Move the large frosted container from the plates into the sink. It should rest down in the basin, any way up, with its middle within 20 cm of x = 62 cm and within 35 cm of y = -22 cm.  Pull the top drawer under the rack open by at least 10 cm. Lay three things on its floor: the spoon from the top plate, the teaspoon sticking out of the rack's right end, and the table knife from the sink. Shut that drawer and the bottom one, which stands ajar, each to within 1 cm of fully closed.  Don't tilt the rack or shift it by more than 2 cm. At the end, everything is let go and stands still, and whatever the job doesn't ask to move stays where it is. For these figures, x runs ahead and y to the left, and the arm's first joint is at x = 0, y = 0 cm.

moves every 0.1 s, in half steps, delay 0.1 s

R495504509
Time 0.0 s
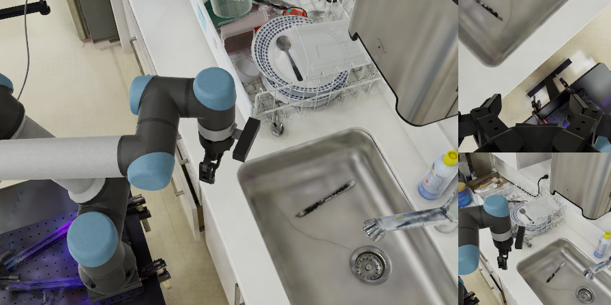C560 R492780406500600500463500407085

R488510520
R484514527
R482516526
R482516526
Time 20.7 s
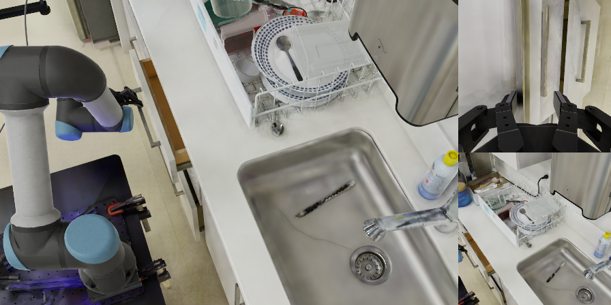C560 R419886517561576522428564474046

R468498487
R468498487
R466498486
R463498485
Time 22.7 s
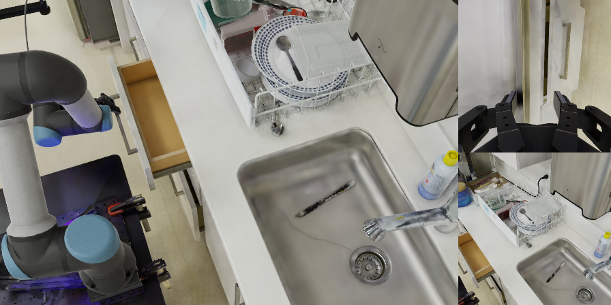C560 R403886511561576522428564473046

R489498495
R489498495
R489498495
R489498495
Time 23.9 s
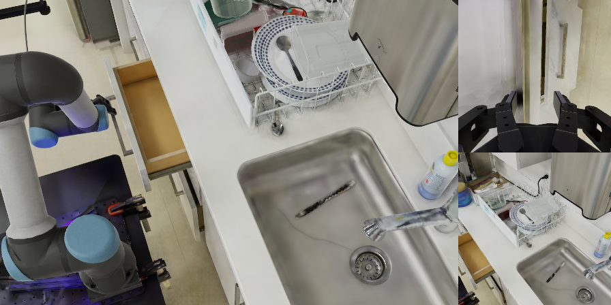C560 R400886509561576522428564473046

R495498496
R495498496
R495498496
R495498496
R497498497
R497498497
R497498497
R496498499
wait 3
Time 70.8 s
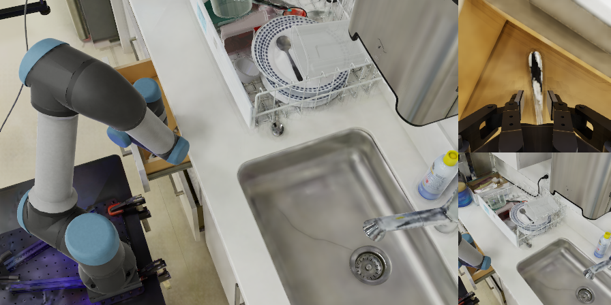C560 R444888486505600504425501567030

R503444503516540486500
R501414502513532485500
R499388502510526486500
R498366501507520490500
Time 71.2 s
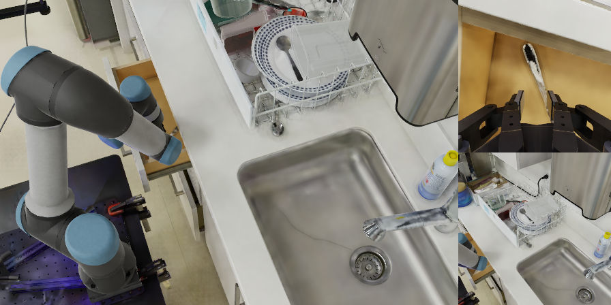C560 R445876486515598510443500582030

R498368501507520490500
R505376505505516491500
R507386510505514491500
R518398517504510495500
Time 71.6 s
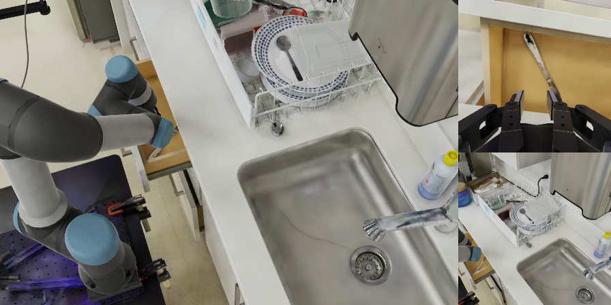C560 R446854487522597511453501588030

R523404523503508497500
R540404534502504499514
R555398542502502499514
R565394549502500499513
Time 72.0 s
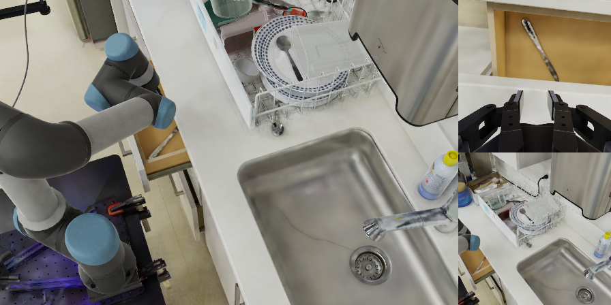C560 R451837491524596511457500590037

R567396552
R570402553501500498500
R574406554501502496500
R583418554502504494500
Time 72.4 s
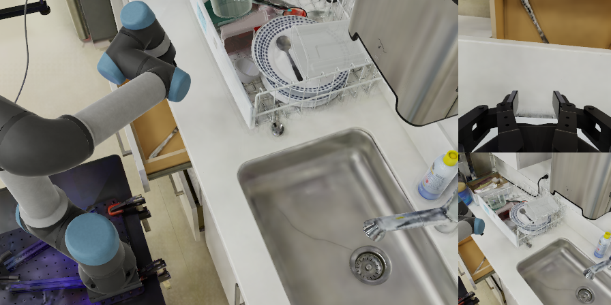C560 R465817502526596512457500590044

R588426558504506493500
R571452543502506492500
R546474527502504494500
R527488516501502496500
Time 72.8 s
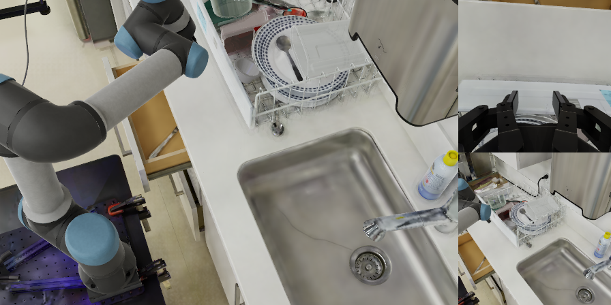C560 R478807510530595512460501592044

R527488516501502496500
R527486516501504496500
R529488516502504494500
R529488516503504497500
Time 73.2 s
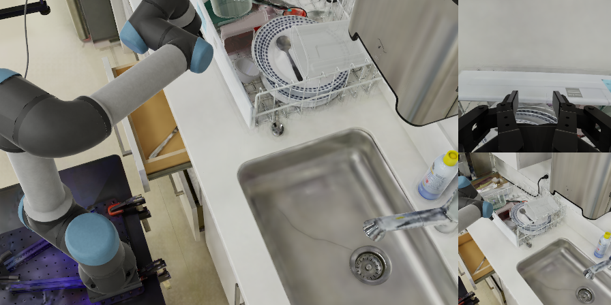C560 R482805512532594512462501592044

R527488516501502496500
R527488516501502496500
R527492516502502494500
R529494516504504495500
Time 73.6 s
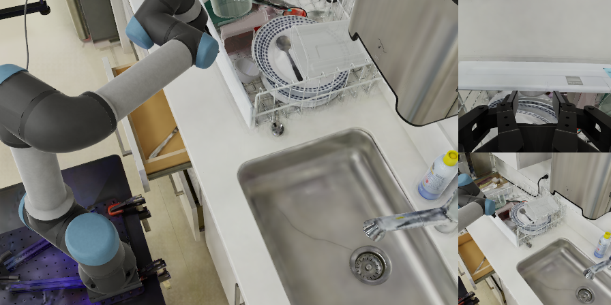C560 R488803515535593513463501593044

R531494517504504495500
R531492517502504494500
R531492517502504494500
R531492517502504494500
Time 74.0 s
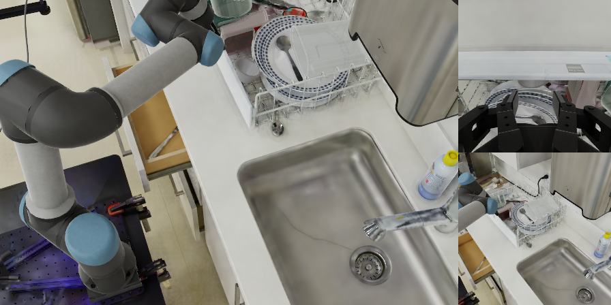C560 R492803518538592513465501594044

R529494516502504494500
R529494516502504494500
R529494516502504494500
R531494517504504495500
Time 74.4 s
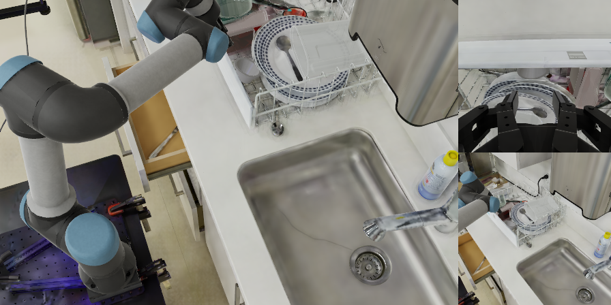C560 R497802520541590512467502595044

R531494517504504495500
R531494517504504495500
R531494517502504494500
R531494517502504494500
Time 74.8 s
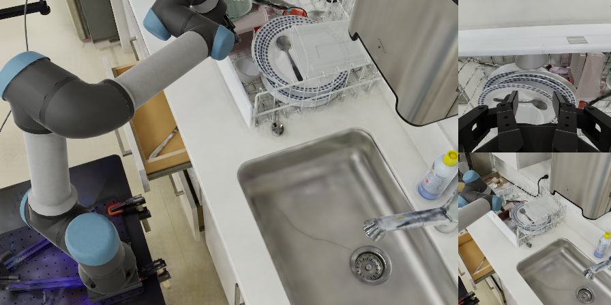C560 R503801523544589513470501595044

R529494514502504494500
R529496514502504494500
R529496514502504494500
R531494517504504495500
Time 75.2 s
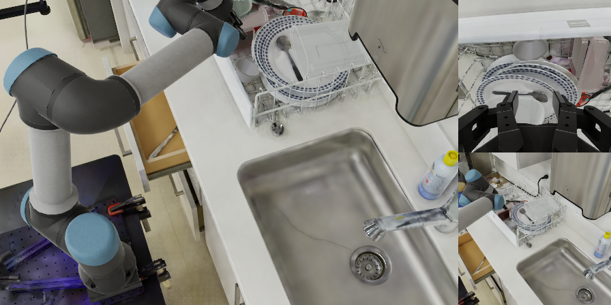C560 R508801526547587512472502596044

R531494517504504493500
R531494517504504493500
R531496517502504494500
R531494517502504494500
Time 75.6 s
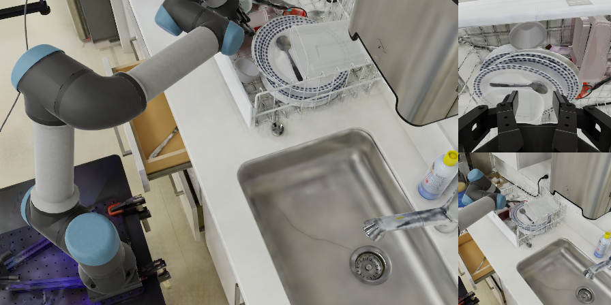C560 R513800529551585513474501597044

R529496516502504494500
R525496513502504494500
R523496513
R522494512501504496500
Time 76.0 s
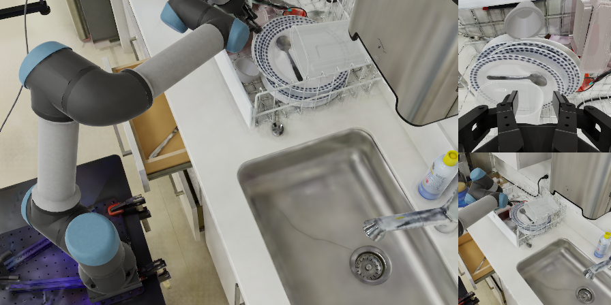C560 R518800531553584512476501597044

R520496512
R518496509501504496500
R514498508
R514496508503502497500
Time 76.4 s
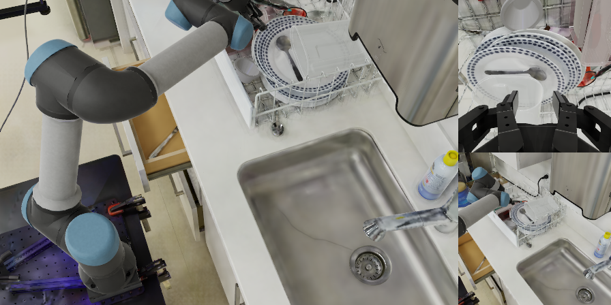C560 R522799533555583511478501598044

R512498508
R512496508
R510498507501502498500
R509496507
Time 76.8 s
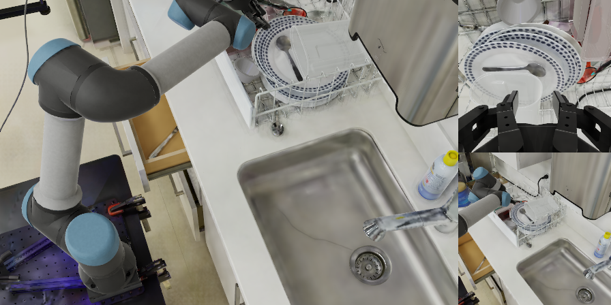C560 R523799534556582512479500598044

R507498504
R507498506501500498500
R507500506
R507498506
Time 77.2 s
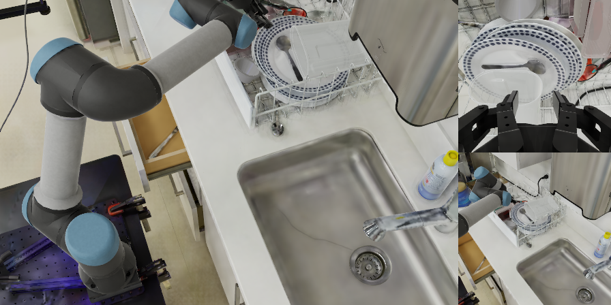C560 R525799535557581512479501598044

R503496503501500498500
R503498503
R505498504
R505500505501502498500
